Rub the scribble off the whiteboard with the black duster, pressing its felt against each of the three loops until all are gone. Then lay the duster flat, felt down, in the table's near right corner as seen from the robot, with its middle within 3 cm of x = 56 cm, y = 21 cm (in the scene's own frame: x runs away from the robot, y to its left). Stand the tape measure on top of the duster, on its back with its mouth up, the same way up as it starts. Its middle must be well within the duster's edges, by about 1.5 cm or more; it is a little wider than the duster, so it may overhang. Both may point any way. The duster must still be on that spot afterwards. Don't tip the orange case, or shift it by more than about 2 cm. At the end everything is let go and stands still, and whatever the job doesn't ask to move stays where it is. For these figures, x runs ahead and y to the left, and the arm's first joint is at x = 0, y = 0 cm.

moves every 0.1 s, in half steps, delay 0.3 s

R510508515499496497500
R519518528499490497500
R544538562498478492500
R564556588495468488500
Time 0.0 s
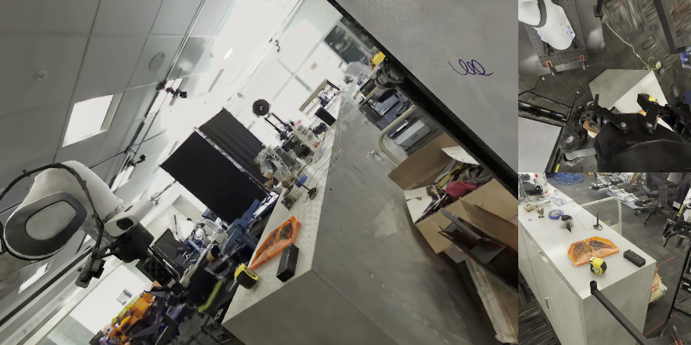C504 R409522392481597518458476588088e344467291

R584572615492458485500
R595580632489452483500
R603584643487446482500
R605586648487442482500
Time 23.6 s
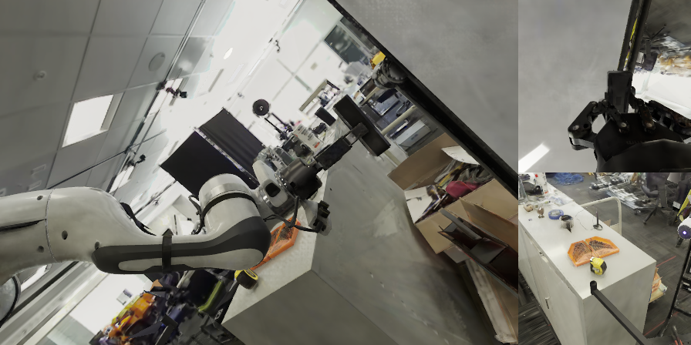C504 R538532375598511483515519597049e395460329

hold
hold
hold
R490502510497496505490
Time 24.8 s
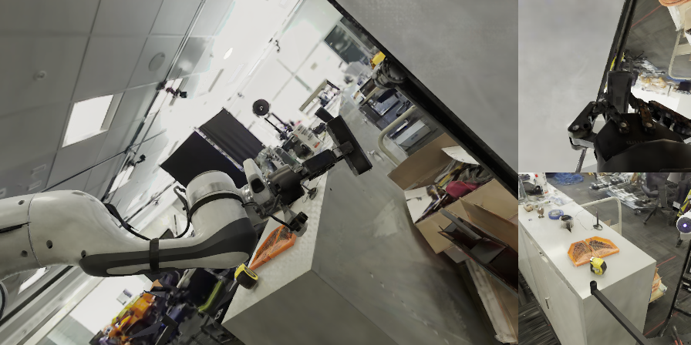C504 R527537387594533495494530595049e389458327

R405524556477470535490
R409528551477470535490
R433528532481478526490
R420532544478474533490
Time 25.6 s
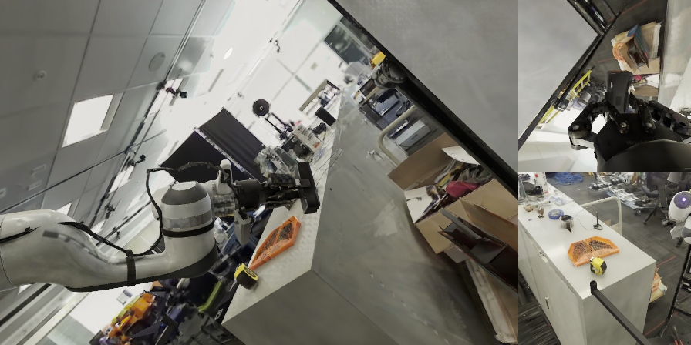C504 R498542411570570515447536577049e379456324

R371540581464458555490
R373538589463456557490
R383542592463456557490
R394546593463458557490
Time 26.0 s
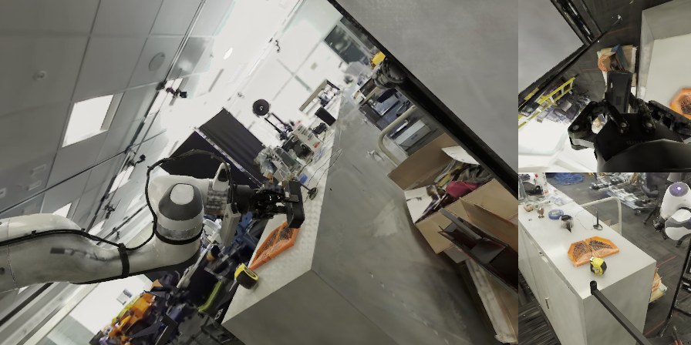C504 R483546421551584518428530563049e379457324

R417552580466462552490
R434552569470466548490
R455550551476476537490
R470546536481484528490
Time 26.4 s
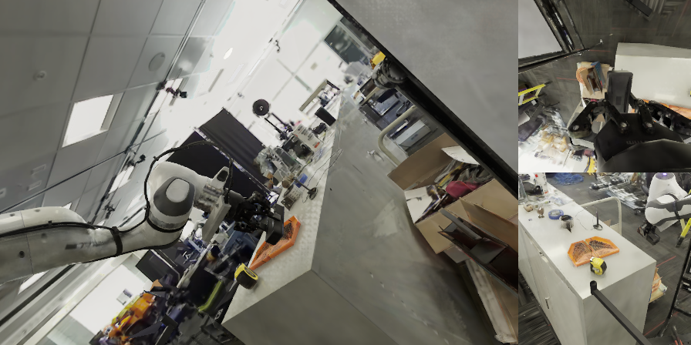C504 R463549434523597512410516540049e382457330

R473556529484492517490
R471566525487496511490
R474580515489500508490
R482590508492502507490
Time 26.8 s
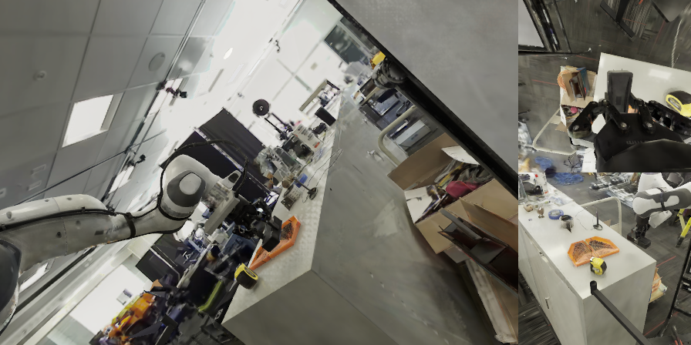C504 R456554442506600506404504527049e389460339

R494590503494504503490
R499588497495506502490
R499578493495506502490
R498566490495506502490
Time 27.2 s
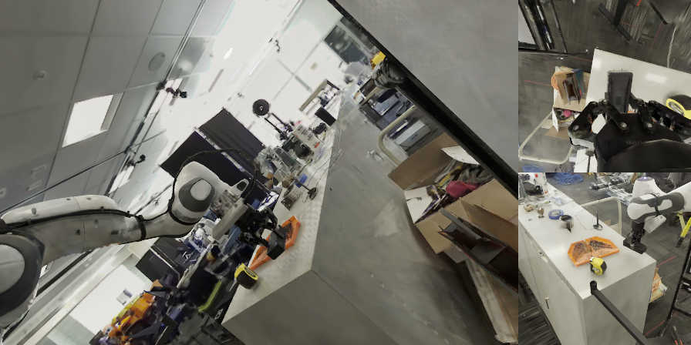C504 R453563445503600504403502523049e392462344

R498556490495506502490
R499550488496506500490
R499540488496506500490
R499532486494506499490
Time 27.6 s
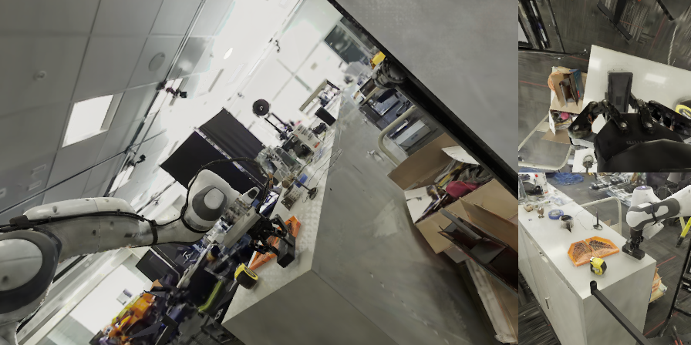C504 R453572446502600504403501523049e395464347

R499524486494506499529
R500520487494506499529
R500518487494506499529
R500518487494506499521
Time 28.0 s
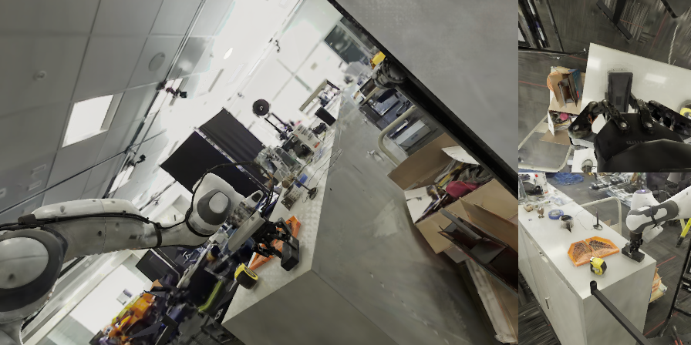C504 R453576446501600504403500523049e396465348

R500518487494506499512
R500514491496504500500
R500508496
hold
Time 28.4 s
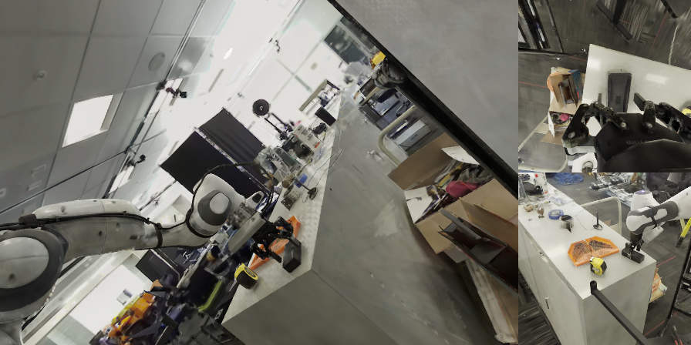C504 R453577445502600503403501524077e396465348

hold
R499496502
R499496502
hold
